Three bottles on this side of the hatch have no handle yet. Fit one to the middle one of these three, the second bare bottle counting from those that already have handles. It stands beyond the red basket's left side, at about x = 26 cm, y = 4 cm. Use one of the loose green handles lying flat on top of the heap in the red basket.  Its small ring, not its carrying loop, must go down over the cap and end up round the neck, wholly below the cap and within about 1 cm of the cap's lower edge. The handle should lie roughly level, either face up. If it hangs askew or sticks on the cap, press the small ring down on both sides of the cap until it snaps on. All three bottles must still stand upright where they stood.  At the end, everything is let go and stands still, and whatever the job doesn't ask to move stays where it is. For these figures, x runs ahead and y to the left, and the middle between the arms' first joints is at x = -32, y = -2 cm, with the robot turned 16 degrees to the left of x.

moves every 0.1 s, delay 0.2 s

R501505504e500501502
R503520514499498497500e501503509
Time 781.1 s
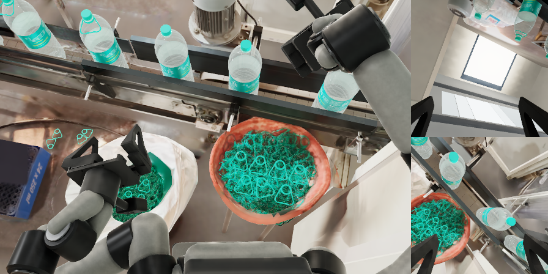C567 R548642358501583556580466549089e576620263 L457650316506534594408538492089e409704247

R505541526497496494500e502506518
R508567535494493492500e503511528
R505590537491489492500e503515535
R502607531489485491500e504519538
R497620520486481491500e504523540
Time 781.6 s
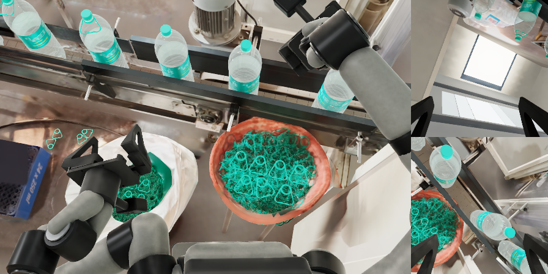C567 R550659369503584554573461556089e577623270 L457650316506534594408538492089e409704247

R491629503484478493500e504527540
R486631484482475496500e505530537
R482626466481474499500e505532534
R479615452480474501500e504532530
R478599443481476503500e503530525
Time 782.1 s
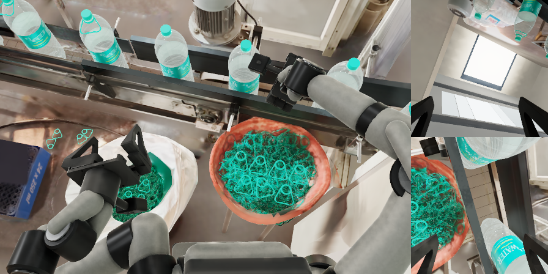C567 R548719372498594533542471586089e579634287 L457650316506534594408538492089e409704247

R480579442483479504500e502526520
R485556450487484504500e501520514
R490532468492490503500e501512508
R496513487497496501500e500505504
R499503498
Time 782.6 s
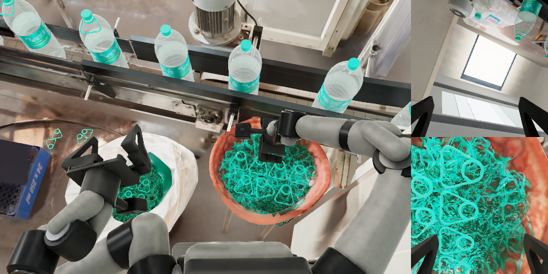C567 R540759347487599503510498599089e581646297 L457650316506534594408538492089e409704247

hold
hold
hold
R499511499500500500463
R499519499500500500463
R500523498499500500476
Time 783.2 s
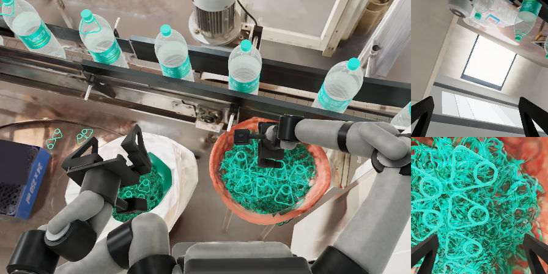C567 R539761345486599502508500600083e581648298 L457650316506534594408538492089e409704247

R502514499
R501510500
R501510501
R501512501
R502511500e505511503
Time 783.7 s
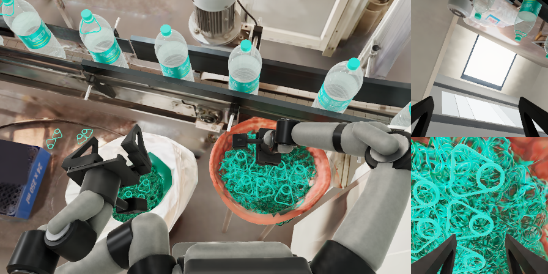C567 R538768344486599501508501600051e581652301 L457650316506534594408538492089e409704247

R502510501e505510503
R502509501
R504509500
R504507502
R503504502
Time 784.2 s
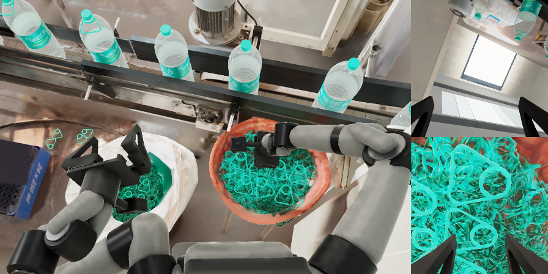C567 R537772343485599500507501600051e581656303 L457650316506534594408538492089e409704247

R502502501
R503501502
R503501502
R502501501
hold
hold
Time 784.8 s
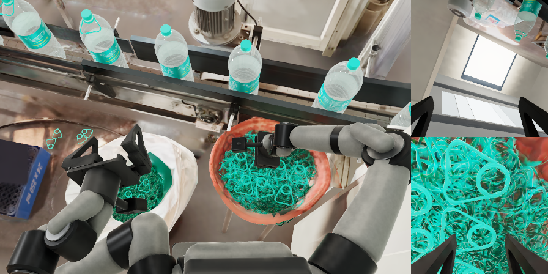C567 R538773344485599501508501600051e581657303 L457650316506534594408538492089e409704247

R501502501
R501504501
R500506500
R499507500
R499506500
R499505500
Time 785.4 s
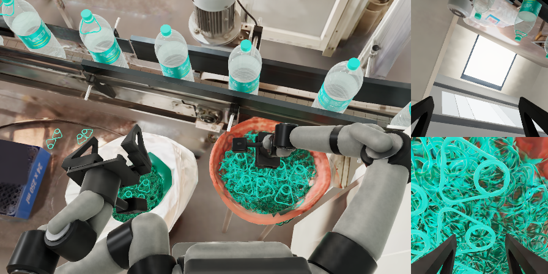C567 R538775344486599501508500600051e581658304 L457650316506534594408538492089e409704247

R499503500500500501466
R499503500500500500466
R499503496499500500478
R498502496499499501480
R497478496499499501480
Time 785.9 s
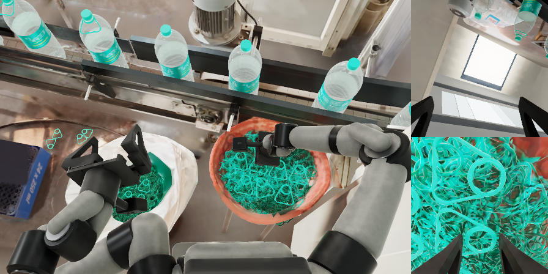C567 R539776345486599502509499600038e581658304 L457650316506534594408538492089e409704247

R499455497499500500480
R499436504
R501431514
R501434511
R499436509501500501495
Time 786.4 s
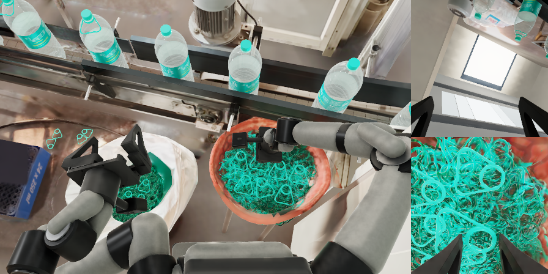C567 R538761344486599500507501600030e582649298 L457650316506534594408538492089e409704247

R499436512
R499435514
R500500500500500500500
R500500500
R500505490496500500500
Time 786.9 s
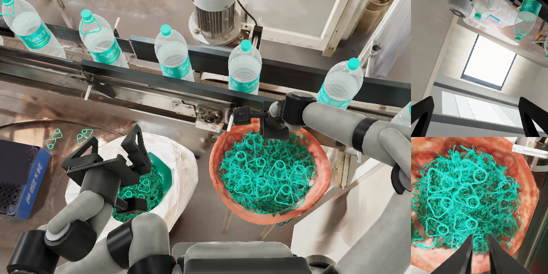C567 R537733350485599502507499600016e581635286 L457650316506534594408538492089e409704247

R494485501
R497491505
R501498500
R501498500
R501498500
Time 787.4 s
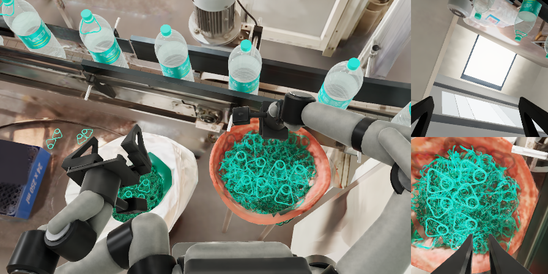C567 R537734348486599500506501600016e581635286 L457650316506534594408538492089e409704247

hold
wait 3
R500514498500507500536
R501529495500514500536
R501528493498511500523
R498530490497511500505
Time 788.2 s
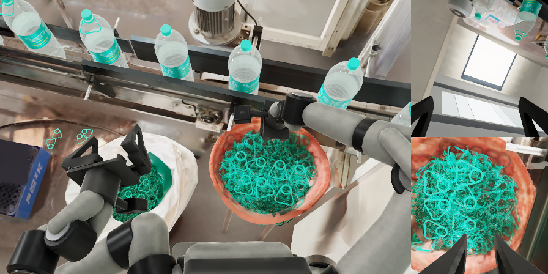C567 R538736349485599503514499599038e581636287 L457650316506534594408538492089e409704247

R499532493499515500500
R498527494499511500500
R499529493499511500500
R501532496500515499500
R500527494499511500500
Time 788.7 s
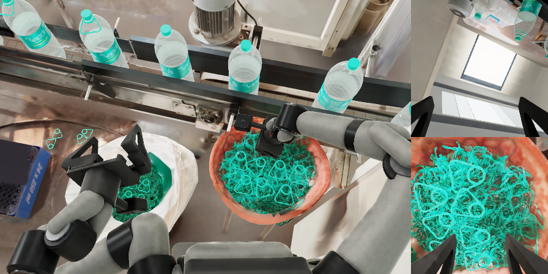C567 R538750346486599505536501593051e583644294 L457650316506534594408538492089e409704247

R499527492498510500500
R499525497500512500500
R498527496499511500500
R497518495498506501500
R497513498500505501500
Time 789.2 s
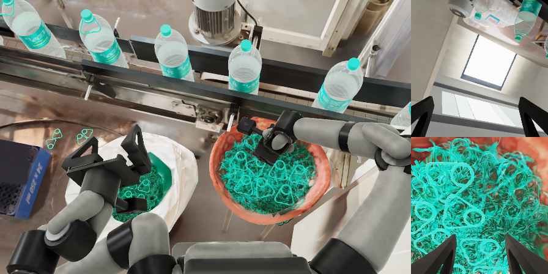C567 R540762344489599508556500583051e584652300 L457650316506534594408538492089e409704247

R497513500501506501500
R497514499500505501500
R496512499499504501500
R497510500500504500500
R496509500500504500500e492502505
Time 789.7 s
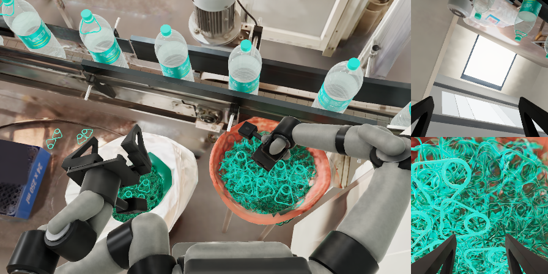C567 R540769343489599508564501577051e585658302 L457650316506534594408538492089e409704247

R496509499500503501500e491500505
R497508500500502500500
R497503504501502500500
R497502502
R496501501
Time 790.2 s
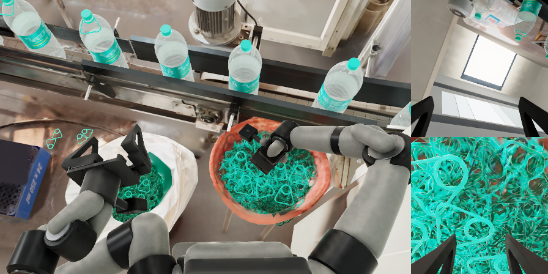C567 R540773342490599508569501572051e583660304 L457650316506534594408538492089e409704247

R496501501
R497501501
R497501500
R497501500
R498500500
hold
